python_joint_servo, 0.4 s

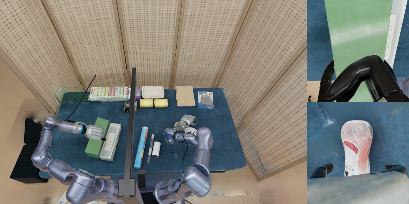R joints 58 -98 35 -78 11 88 -86, 460 -304 81, 0 -1 -100, 88 -48 0, 97, tips -12 76 137, -18 158 142, -26 78 89, -36 77 70, -51 83 61. L joints -32 -76 -71 -46 43 -89 124, 351 302 164, -7 19 -98, -17 -97 -17, 78, tips 26 77 130, 41 143 141, 37 73 85, 46 78 65, 62 74 56. Camera -146 -46 1272, 57 -1 -82, -2 -100 0
right.servo_j([1.011, -1.714, 0.611, -1.369, 0.189, 1.541, -1.499])
right.gripper.move(0.097)
right.move_thumb(-0.012, 0.076, 0.137)
right.move_index(-0.018, 0.158, 0.142)
right.move_middle(-0.026, 0.078, 0.089)
right.move_ring(-0.036, 0.077, 0.070)
right.move_little(-0.051, 0.083, 0.061)
left.servo_j([-0.564, -1.328, -1.235, -0.810, 0.755, -1.556, 2.158])
left.gripper.move(0.078)
left.move_thumb(0.026, 0.077, 0.130)
left.move_index(0.041, 0.143, 0.141)
left.move_middle(0.037, 0.073, 0.085)
left.move_ring(0.046, 0.078, 0.065)
left.move_little(0.062, 0.074, 0.056)

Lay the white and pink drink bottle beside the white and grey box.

right.servo_j([1.006, -1.761, 0.591, -1.297, 0.164, 1.499, -1.479])
left.servo_j([-0.564, -1.328, -1.235, -0.811, 0.755, -1.554, 2.157])
left.gripper.move(0.032)
